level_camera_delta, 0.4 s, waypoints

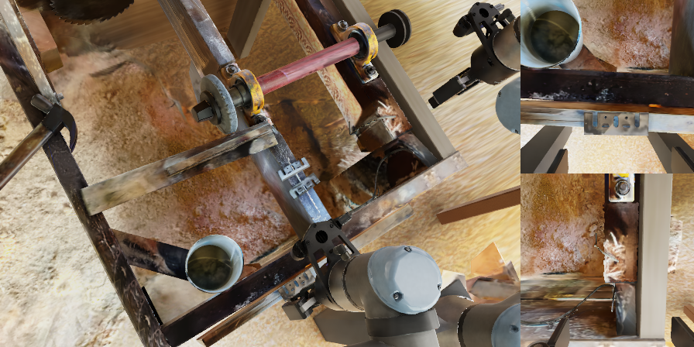R 565 691 407, 0 100 -1, 86 1 51, 87. L 285 761 30, -1 100 0, 83 1 56, 88. Camera 857, 24 93 29, 97 -25 0

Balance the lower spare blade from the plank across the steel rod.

R500500500 L499552500497501492500
